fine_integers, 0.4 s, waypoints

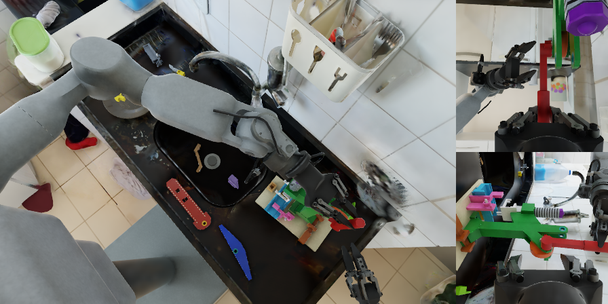R 513 -353 369, 52 85 -10, 0 11 99, 67. L 529 -300 477, 9 -95 -30, 100 9 0, 20. Camera 293 -157 1080, 23 25 -94, 73 -68 0
51316,-35334,36907,5078,20044,17884,6710,52943,-30046,47677,13519,14765,-9892,2035

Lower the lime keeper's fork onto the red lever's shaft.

51317,-35323,36894,5064,20065,17885,6814,53058,-29943,47772,13502,14765,-9872,3376
